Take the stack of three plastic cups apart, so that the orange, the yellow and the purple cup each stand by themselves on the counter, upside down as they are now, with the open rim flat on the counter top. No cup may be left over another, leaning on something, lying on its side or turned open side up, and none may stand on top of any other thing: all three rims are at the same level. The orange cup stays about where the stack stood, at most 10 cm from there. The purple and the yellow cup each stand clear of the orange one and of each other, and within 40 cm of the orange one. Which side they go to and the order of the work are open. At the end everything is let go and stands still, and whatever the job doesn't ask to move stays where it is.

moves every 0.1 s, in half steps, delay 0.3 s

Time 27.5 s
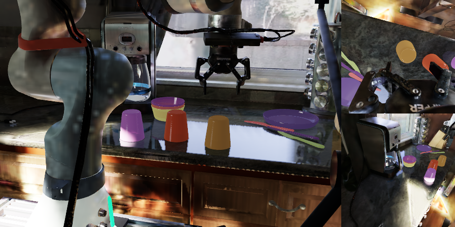C516 R536562503500600500400500501088e461450422

done
